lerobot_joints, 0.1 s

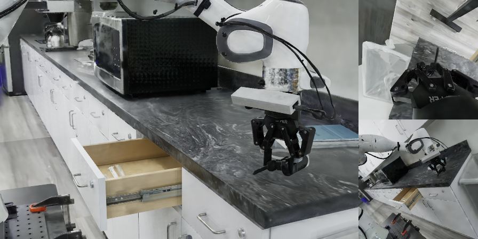R joints 4 33 -30 -98 21 127 -60, 628 -240 66, 3 1 -100, -42 91 0, 59. Camera 101 -1004 399, 35 90 -25, 93 -36 0
{"j1.pos": 4.4, "j2.pos": 33.4, "j3.pos": -29.8, "j4.pos": -98.4, "j5.pos": 21.4, "j6.pos": 127.1, "j7.pos": -59.9, "grip.pos": 68}

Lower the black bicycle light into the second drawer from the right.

{"j1.pos": 11.0, "j2.pos": 26.7, "j3.pos": -31.7, "j4.pos": -107.2, "j5.pos": 17.5, "j6.pos": 128.8, "j7.pos": -53.7, "grip.pos": 22}
